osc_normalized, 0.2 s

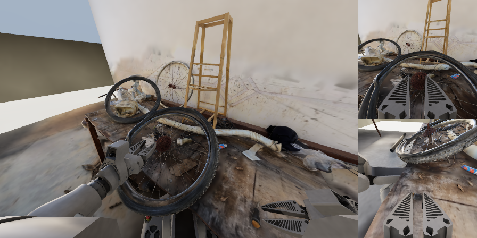R 21 -297 92, 30 56 -77, 88 -47 1, 31. L 250 175 222, 93 -26 -26, -27 -96 1, 50. Base. Camera -117 26 578, 87 0 -50, 0 -100 0

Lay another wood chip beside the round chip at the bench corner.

[0.125, 0.108, -0.013, -0.024, -0.009, 0.153, 0.46, 0.000, 0.000, 0.000, 0.000, 0.000, 0.000, 0.16, 0.000, 0.000, 0.000]
